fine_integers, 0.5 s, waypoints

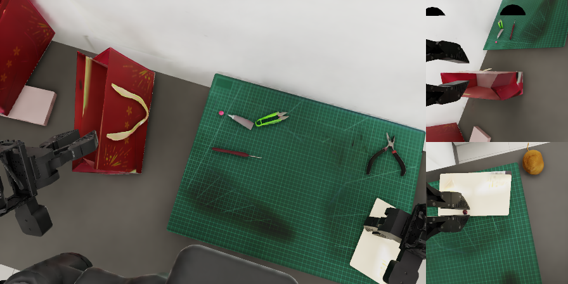R 276 -342 47, 0 0 -100, 18 98 1, 11. L 253 348 236, 63 -17 -76, -15 93 -33, 40. Camera 154 35 1016, 21 7 -98, 30 -95 0
27641,-34242,4684,2904,31244,74,1116,25292,34806,23592,-3392,24370,-3563,3975

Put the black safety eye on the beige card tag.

26527,-38044,3942,3161,31299,114,48,25290,34801,23579,-3370,24381,-3543,4040
